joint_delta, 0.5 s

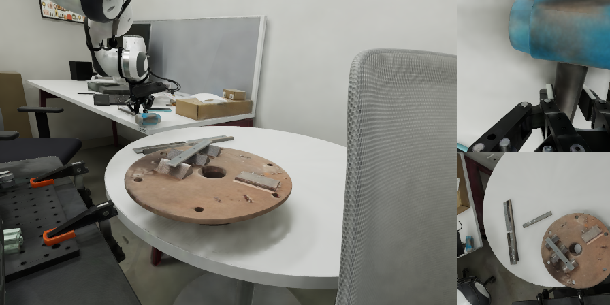R joints 39 69 20 -62 -25 144 -37, 512 657 25, 15 24 -96, -97 -13 -19, 27. Camera 150 -499 298, 57 75 -34, 81 -58 9

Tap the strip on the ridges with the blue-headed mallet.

R516518486525478530489520
